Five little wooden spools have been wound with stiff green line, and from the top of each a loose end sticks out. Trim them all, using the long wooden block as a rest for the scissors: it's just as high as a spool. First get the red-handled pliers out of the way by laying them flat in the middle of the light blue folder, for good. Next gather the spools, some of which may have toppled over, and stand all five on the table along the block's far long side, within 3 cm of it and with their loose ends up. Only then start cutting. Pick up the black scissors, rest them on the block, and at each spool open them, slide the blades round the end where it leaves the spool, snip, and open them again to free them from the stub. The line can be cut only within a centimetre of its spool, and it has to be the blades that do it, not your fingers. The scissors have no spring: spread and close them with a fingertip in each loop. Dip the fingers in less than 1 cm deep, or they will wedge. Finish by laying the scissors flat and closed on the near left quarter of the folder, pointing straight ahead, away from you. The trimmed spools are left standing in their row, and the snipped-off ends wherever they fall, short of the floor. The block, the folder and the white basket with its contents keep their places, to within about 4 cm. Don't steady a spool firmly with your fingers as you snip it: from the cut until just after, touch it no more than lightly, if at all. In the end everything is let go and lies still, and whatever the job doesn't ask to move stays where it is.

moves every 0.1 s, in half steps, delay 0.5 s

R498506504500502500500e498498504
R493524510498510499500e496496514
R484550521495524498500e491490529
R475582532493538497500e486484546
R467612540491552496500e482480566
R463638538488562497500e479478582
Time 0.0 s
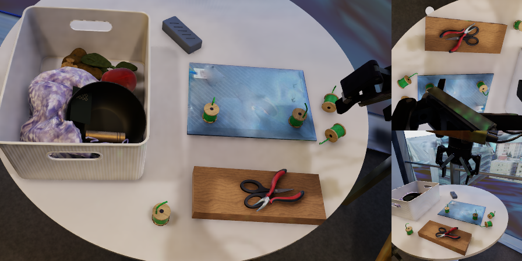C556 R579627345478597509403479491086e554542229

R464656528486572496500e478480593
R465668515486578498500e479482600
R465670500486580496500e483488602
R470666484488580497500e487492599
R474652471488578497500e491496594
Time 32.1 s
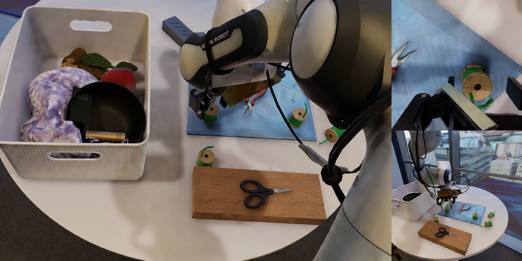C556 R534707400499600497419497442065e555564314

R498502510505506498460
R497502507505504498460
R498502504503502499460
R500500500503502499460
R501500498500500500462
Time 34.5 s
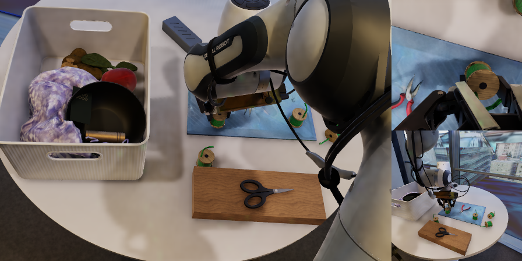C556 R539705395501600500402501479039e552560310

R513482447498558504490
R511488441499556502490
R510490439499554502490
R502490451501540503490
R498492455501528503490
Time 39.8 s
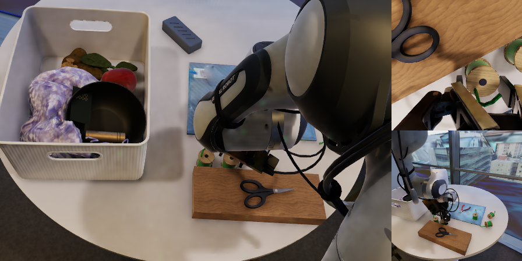C556 R547706371500600501413500549046e550551298

R566484543495472502500
R566494549495470502500
R542504538495478502500
R543508541494480504500
R548508545494478504500
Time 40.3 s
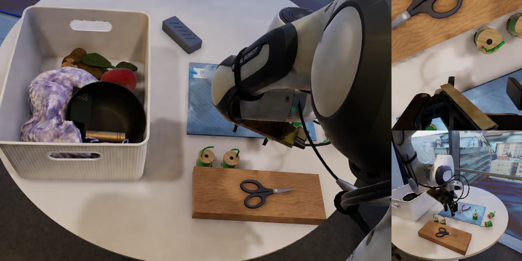C556 R557692378501600503407500538065e552548292

R557504554494474504500
R545502542494480504500
R546504544494480504500
R545504546494478504500
R546504549495476502500
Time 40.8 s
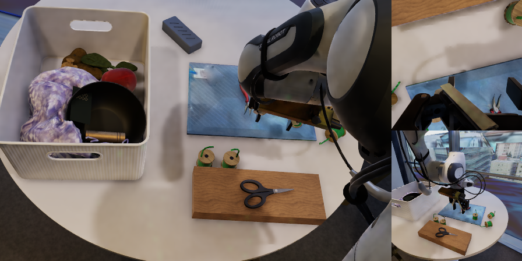C556 R569692386501600503402501522065e556550296

R539502541497480503500
R532504536497484503500
R526504531494486504500
R521502527494488504500
R515500524495488502500
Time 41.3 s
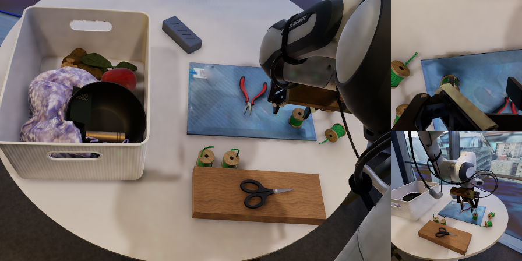C556 R582692395501600502400501506065e561555302

R511500520497490503500
R507500514497492503500
R504500511495494502500
R504500511495494502500
R506500511495494502500
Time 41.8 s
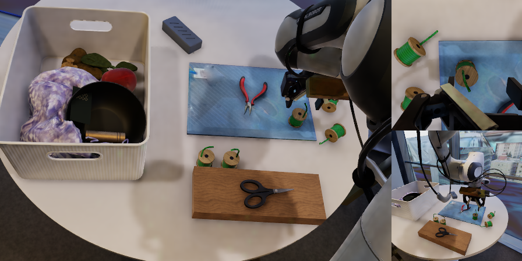C556 R588692400501600502400501498065e564558305

R506500511495494502500
R501500507495496502500
hold
R494498499
R492498499
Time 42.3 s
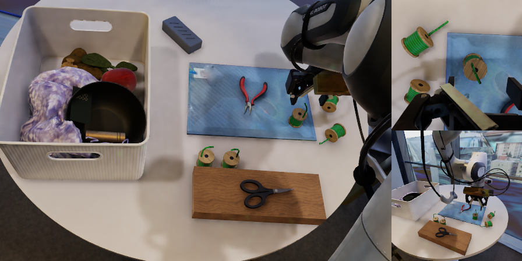C556 R591692402501600502400501494065e565560307

R493498497
R495498498
hold
hold
hold
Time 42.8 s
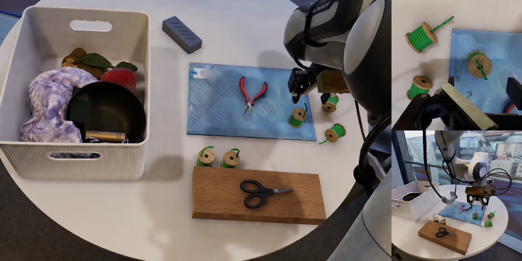C556 R592693403501600501400501492065e566561308

hold
hold
hold
hold
R500512500
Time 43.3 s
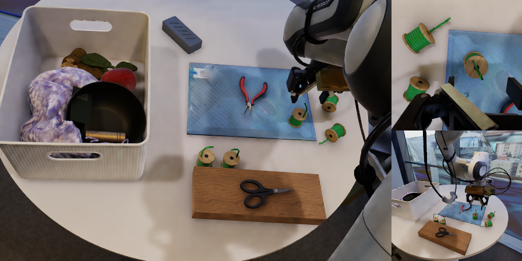C556 R591692403500600500400500492065e566561308

R497528501
R497548501
R497566503
R499574508
R499576513505502498500
R501562513507502499500
R501546513505502498500
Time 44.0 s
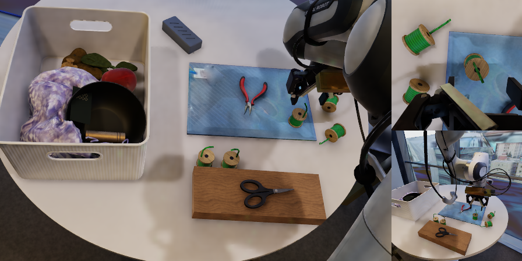C556 R591696402499600498400499491065e567563309

R503526512506504496500
R505510513506504496500
R505502513506504496500
R504498511506504496500
R504500511506504496460
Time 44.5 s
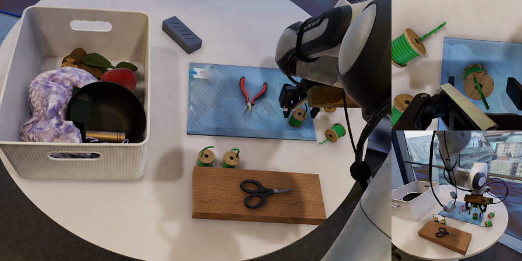C556 R590708401498600497400498491065e568568313

R503500508505504498460
R502502505503502497460
R502502501503502497460
R501502498501500498460
R499502497501500498462
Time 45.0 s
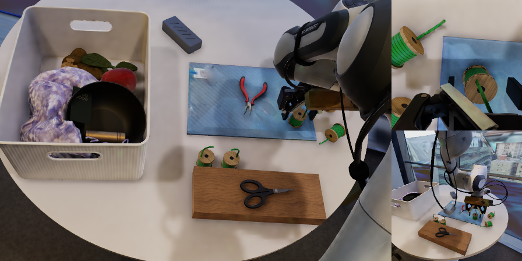C556 R590708402499600498400499491063e569569314

R498502495500500500463
R498502495500500500463
R498502495
R498502495
R498502495
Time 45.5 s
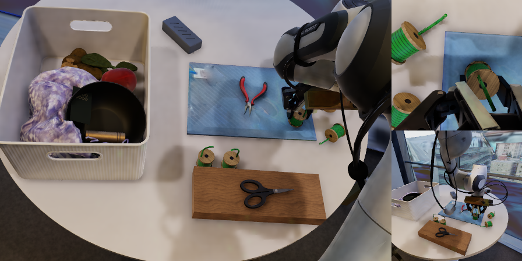C556 R590708404500600500400500492038e569569314

R498502495
R495486491500504500490
R492470488497508501490
R470462469497520501490
R450454454499530502490
R451454457500528500490
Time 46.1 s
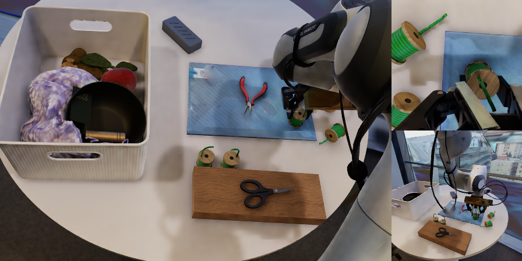C556 R590708404500600501400500492038e568569314

R443458451502532501490
R437466444502536501490
R444474449501532503490
R437478444501534503490
R434480442503538503490
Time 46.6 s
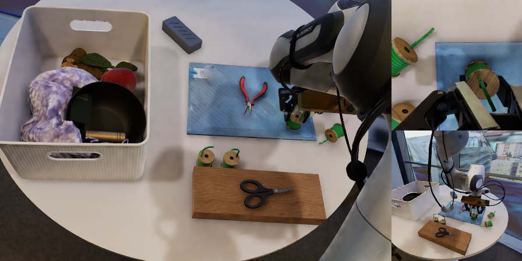C556 R586707399501600499400501503038e566566312

R441480450503534503490
R437480446503536503490
R437478446503538503490
R448478455503532503490
R454482456501526503490
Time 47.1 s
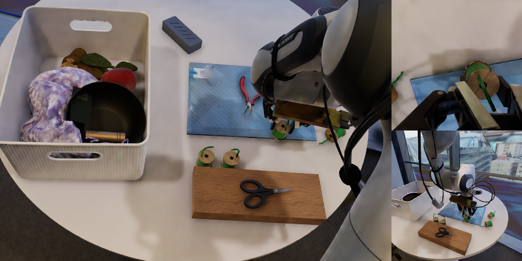C556 R575706389501600499403502523038e560559308

R463484460501522503490
R473486468501518503490
R479488473504514502490
R486490478504510502490
R489490480503508503490
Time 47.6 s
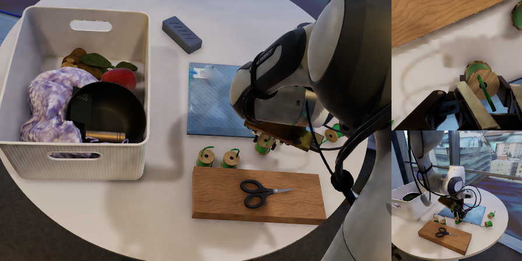C556 R565707379501600499409501542038e555555304

R489490484501506503490
R491488490
R492488492
R493492490
R494494489
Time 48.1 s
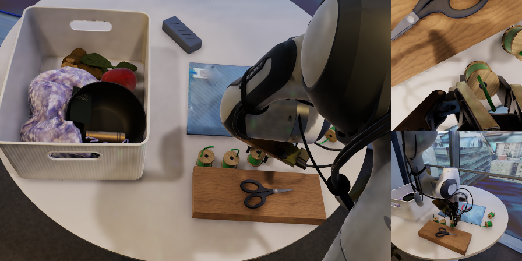C556 R561709372501600499413501549038e553554302

R494494489
R493494490
R494494493
R495494496
R495494498
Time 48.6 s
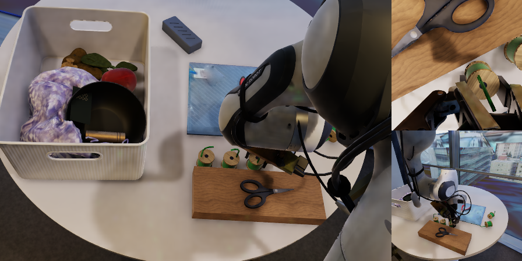C556 R561709370501600500413501550038e553553301

R495494498
R496494500
R496494500
R497494501
R499494502
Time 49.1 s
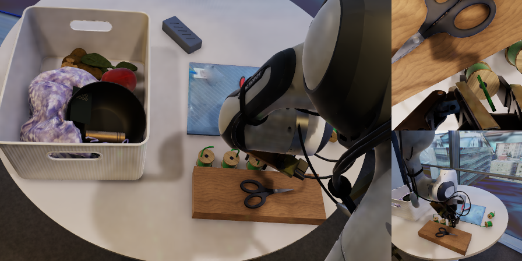C556 R561709369501600501414500551038e553553301

R501494503
R503494503
R502496505
R502498505
R502500505
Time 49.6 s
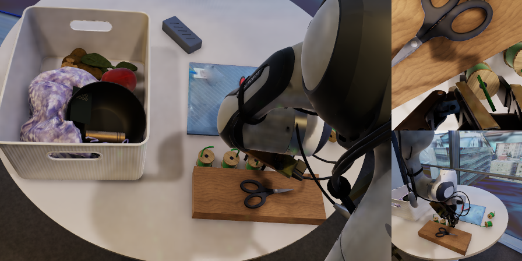C556 R560709368500600500414500551038e552553300

R503502503
R501502503
hold
hold
hold
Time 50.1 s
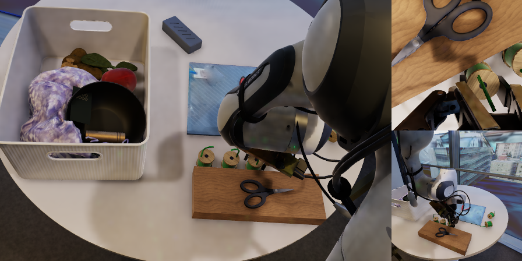C556 R560708369500600500414500551038e552552300

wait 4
R503506503
R503512503
R503512503
R501510503
R500508504500500500514
R500506504502500501509
R498506504502500501509
R498506504
R498506504
R498506504
R498504504
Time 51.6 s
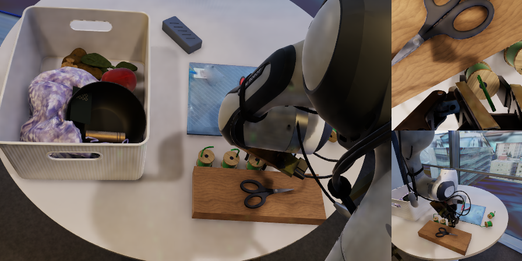C556 R561709369500600500414500551044e553553300

hold
hold
hold
hold
R501480498
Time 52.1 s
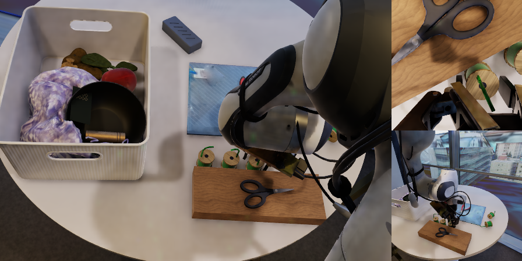C556 R560710369500600499414500551047e553553301

R501460498
R503416499501502498500
R503376497
R528382501502510496518
R554402507505516494518
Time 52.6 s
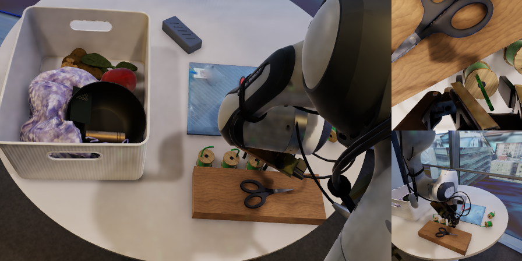C556 R560710369500600500414500551047e553552299

R576434507506520492516
R588466509506524492507
R595484514505524489500
R596490525508524488500
R573494524505518489500
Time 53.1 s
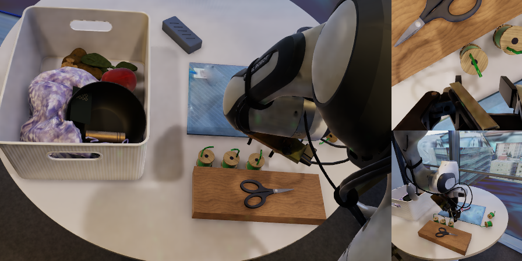C556 R565695375501600506416498554061e553548293

R571500527505518489500
R575502533508518488500
R588504539508520486500
R572504530506516487500
R576506531506518487500
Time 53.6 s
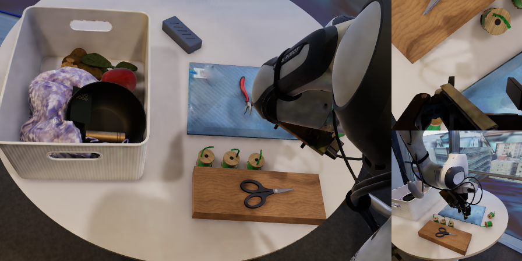C556 R579691377506599510423498563065e555547291

R579506535506518487500
R580504538508520488500
R569504533505516489500
R558512528504512491500
R549516524501510492500
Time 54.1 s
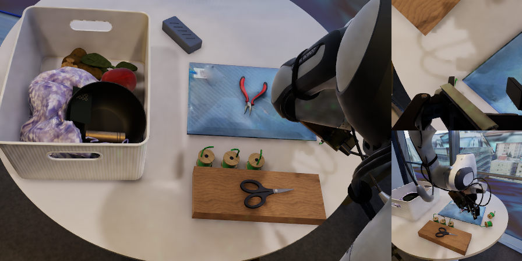C556 R593691383512598514430499571065e557550295

R543518521501510492500
R538516517501508492500
R535514515501506492500
R527510512501506494500
R524508511501506494500
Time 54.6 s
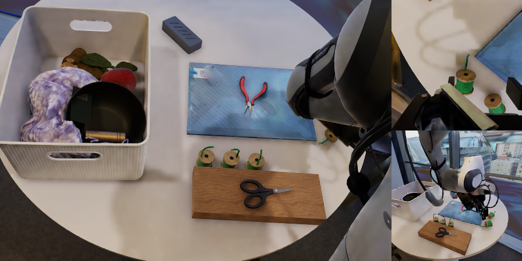C556 R603692388517597516435498576065e559553299

R524506511501504494500
R524508511501504494500
R523508508500504496500
R519506506
R514502504
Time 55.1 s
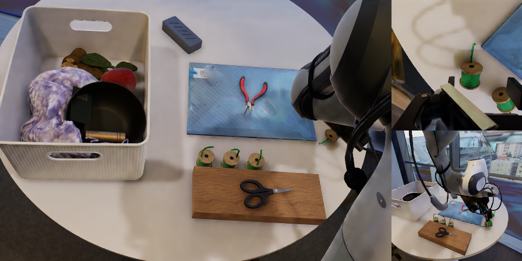C556 R608696390519597517438499578065e560556303

R509500504
R505498502
R504498502
R504498502
R504498502
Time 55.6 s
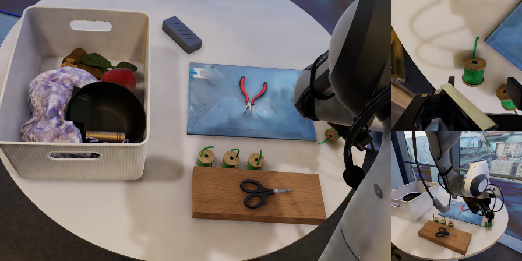C556 R611697391520596517439499579065e561557305

R504498500
R504498500
hold
hold
hold
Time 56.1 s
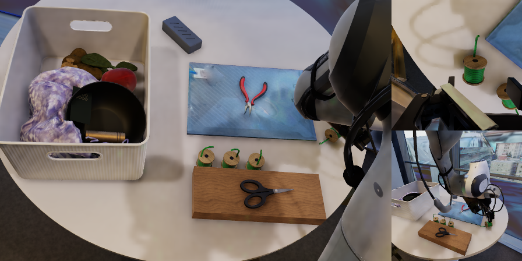C556 R611697392521596517439499579065e561557305

hold
hold
R498516499
R500530500
R501544503
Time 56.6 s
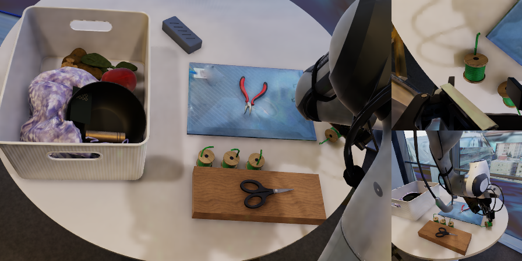C556 R612697392522596517440500580065e561558306

R501554507
R502560510
R504562511
R503554512
R503546512
R501530512
R500516509
R500504509
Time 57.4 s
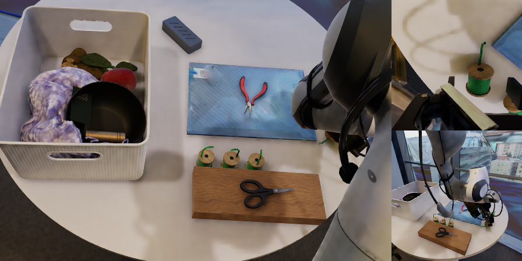C556 R612706391522596515439501579065e562562310

R499498506
R499498506
R498498504
R497500503504502502460
R495500502504502502460
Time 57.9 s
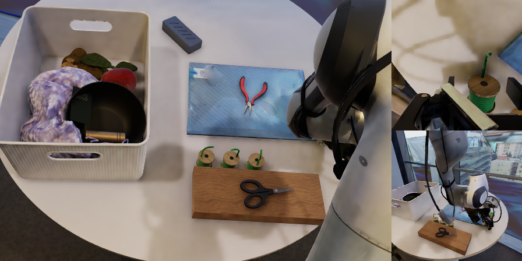C556 R613712392523596515439502579065e563567314

R496500500502500501460
R495502498502500501460
R497502497500500500460
R498502495500500500463
R498502495499500502463
